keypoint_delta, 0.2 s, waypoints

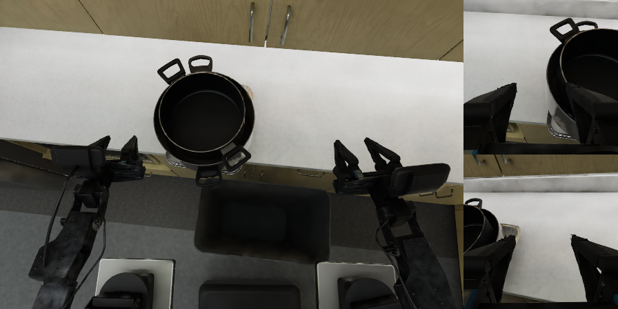R 237 552 161, -16 36 92, 98 16 11, 63. L -276 591 187, 2 47 88, 100 0 -2, 57. Camera 970, -3 97 25, 100 3 0

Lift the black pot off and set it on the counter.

R416501573499579447474578446 L529516588485569443518567448
